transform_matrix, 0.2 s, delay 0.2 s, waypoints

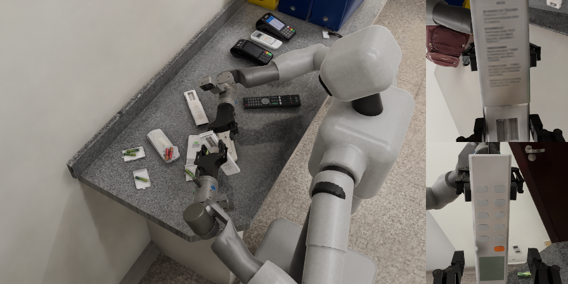R 350 108 175, -35 93 9, 82 36 -44, 64. L 341 179 223, 37 -92 -14, 80 39 -45, 45. Camera -9 853 1169, 29 -56 -77, -89 -46 0
right matrix: 0.444 0.823 -0.353 0.350 0.082 0.355 0.931 0.108 0.892 -0.442 0.090 0.175; gripper: 0.064
left matrix: -0.472 0.802 0.367 0.341 -0.050 0.391 -0.919 0.179 -0.880 -0.452 -0.144 0.223; gripper: 0.045

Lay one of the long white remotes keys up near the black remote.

right matrix: 0.437 0.829 -0.348 0.352 0.084 0.348 0.934 0.107 0.895 -0.438 0.083 0.177; gripper: 0.065
left matrix: -0.440 0.828 0.348 0.341 -0.073 0.354 -0.933 0.177 -0.895 -0.436 -0.095 0.228; gripper: 0.031
